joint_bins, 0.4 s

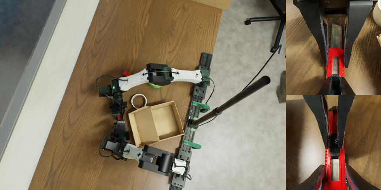R joints 23 151 117 -48 -58 -83, 406 85 14, -28 80 -53, 94 34 0, 23. L joints -1 116 54 -1 47 59, 392 123 25, 31 -73 -61, -94 -33 -8, 12. Camera 231 225 1322, 6 -23 -97, -96 -27 0

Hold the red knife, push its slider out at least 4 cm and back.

128 128 128 128 128 128 0 150 125 122 108 137 157 0
